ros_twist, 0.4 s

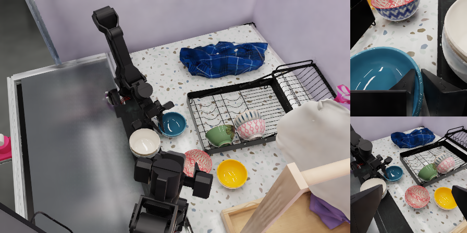R 35 -253 357, 50 70 -51, 82 -57 1, 83. L 74 40 41, 25 -79 -57, -97 -19 -16, 6. Camera -89 -564 1065, 19 53 -83, 94 -34 0

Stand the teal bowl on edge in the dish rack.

right_twist: {linear: {x: 0.000, y: 0.000, z: 0.000}, angular: {x: 0.00, y: 0.00, z: 0.00}}
right_gripper: {position: 0.083}
left_twist: {linear: {x: -0.002, y: 0.005, z: 0.045}, angular: {x: 0.00, y: 0.00, z: 0.00}}
left_gripper: {position: 0.000}
